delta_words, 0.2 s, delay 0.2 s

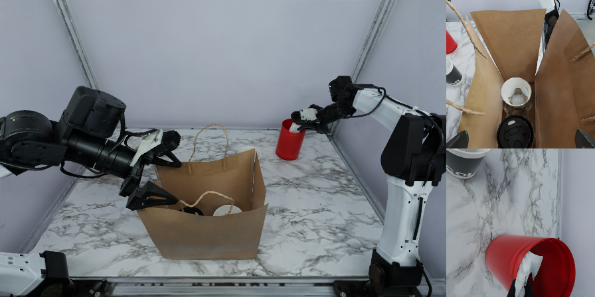R 304 459 679, -54 74 39, -7 -50 86, 5. L -97 337 297, 81 58 8, 8 4 -100, 94. Camera 647, 1 64 77, 100 -2 0

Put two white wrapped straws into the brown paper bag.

R up 31 near 4 tipaway 0 close 2 L left 4 down 6 tipnear 2 ccw 1 tipleft 1 open 1
